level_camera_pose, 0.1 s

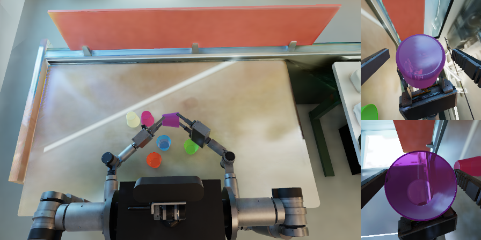R 5 1132 476, -77 6 64, 1 100 -8, 79. L -74 1131 468, 73 -14 67, 1 -98 -21, 80. Camera 1367, 1 92 38, 100 -1 0
R501783369423506564501600492079 L482783367573486567501402479080

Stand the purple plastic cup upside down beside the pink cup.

R501783369423506564501600492068 L484783367573486567501402479076
